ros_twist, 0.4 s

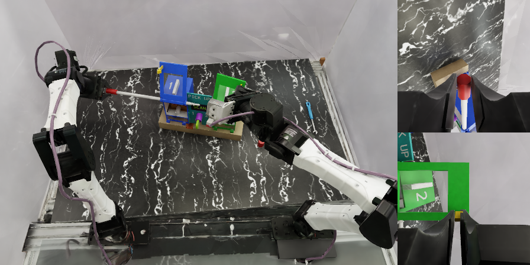R 337 -91 331, 86 45 -22, 31 -13 94, 9. L 463 361 199, 56 -4 -83, 81 -18 56, 18. Camera -184 18 967, 51 1 -86, -2 -100 -3

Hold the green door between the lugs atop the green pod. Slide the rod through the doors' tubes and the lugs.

right_twist: {linear: {x: 0.005, y: 0.020, z: -0.001}, angular: {x: 0.00, y: 0.00, z: 0.00}}
right_gripper: {position: 0.000}
left_twist: {linear: {x: 0.000, y: 0.000, z: 0.000}, angular: {x: 0.00, y: 0.00, z: 0.00}}
left_gripper: {position: 0.004}
